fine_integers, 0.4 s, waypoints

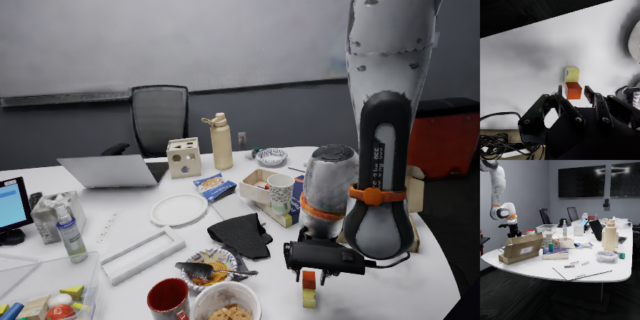R 378 199 53, 13 0 -99, 69 71 9, 53. Camera 21 593 607, 77 -49 -41, -56 -82 -8
37813,19911,5335,11424,27986,779,5330

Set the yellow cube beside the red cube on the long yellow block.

42019,17773,12826,12298,27864,579,5314
